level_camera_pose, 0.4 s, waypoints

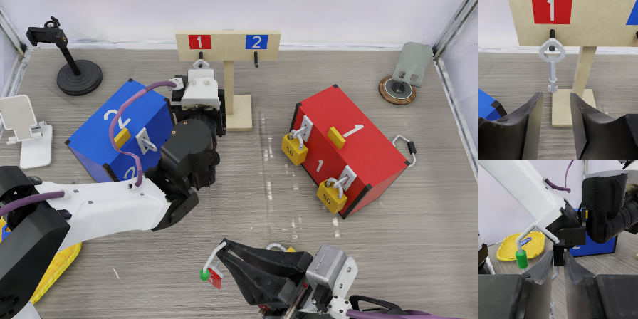R -1 462 117, -77 -27 58, 58 10 81, 10. L -58 533 432, -1 -1 100, 100 -1 1, 31. Camera 720, 2 88 48, 100 -2 0
R500616279423473558558510581010 L485633358499499600600499501031

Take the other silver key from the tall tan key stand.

R500616279423473558558510581000 L485634358499500600600500501030
